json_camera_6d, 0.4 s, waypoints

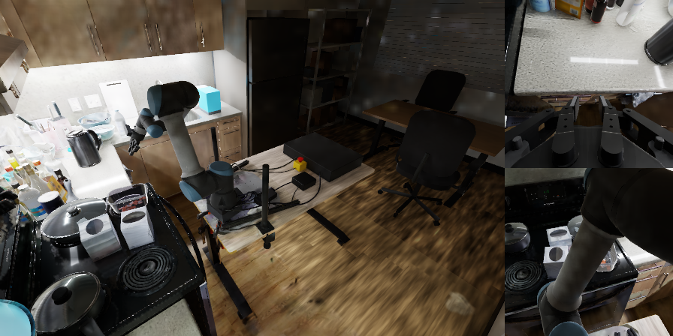R -767 -106 1476, -53 77 36, -52 -63 58, 30. Camera 885, 0 -83 -56
{"arm": {"position": [-0.767, -0.106, 1.476], "rotation": [-0.672, -0.120, -0.731, -0.516, -0.632, 0.578], "gripper": 0.030}}

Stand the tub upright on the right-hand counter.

{"arm": {"position": [-0.754, -0.040, 1.373], "rotation": [-0.711, -0.123, -0.692, -0.493, -0.615, 0.616], "gripper": 0.030}}
